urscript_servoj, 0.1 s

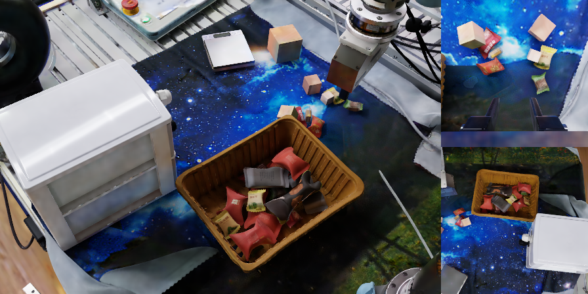R joints -38 -91 108 -108 -90 -49, 429 -194 101, 1 0 -100, 18 -98 0, 39. Camera 123 411 724, 46 -40 -79, -65 -76 1
servoj([-0.6711, -1.5888, 1.8930, -1.8881, -1.5659, -0.8528])
rq_move(164)

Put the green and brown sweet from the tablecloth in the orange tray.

servoj([-0.7663, -1.4907, 1.8627, -1.9534, -1.5608, -1.2224])
